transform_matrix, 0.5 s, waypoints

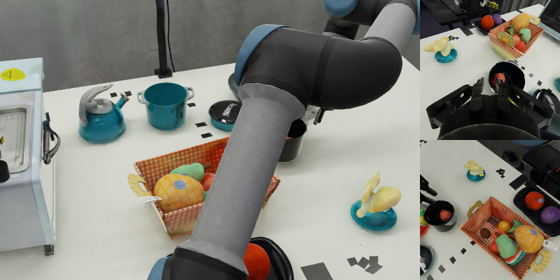R 604 -329 114, -43 49 -76, 66 74 11, 32. Camera -411 234 915, 76 -24 -61, -30 -95 0
matrix: -0.614 0.663 -0.429 0.604 0.457 0.741 0.492 -0.329 0.644 0.106 -0.758 0.114; gripper: 0.032

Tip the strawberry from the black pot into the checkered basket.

matrix: -0.613 0.664 -0.429 0.585 0.457 0.740 0.493 -0.310 0.645 0.106 -0.757 0.077
